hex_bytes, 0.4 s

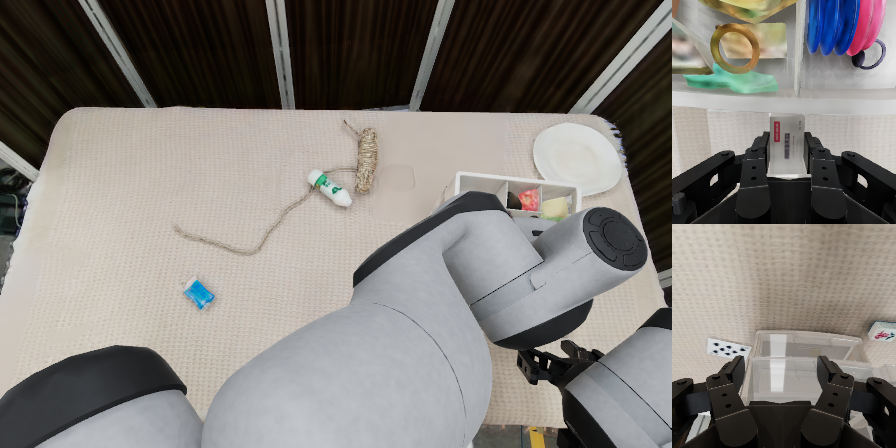R 361 702 61, -1 84 55, -100 0 -1, 63. L 277 700 130, -1 100 -1, 99 1 -10, 28. Camera 853, 2 93 37, 100 -2 0

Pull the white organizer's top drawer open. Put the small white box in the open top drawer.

800800800800800800BAF7FA7FE803800800800FFD
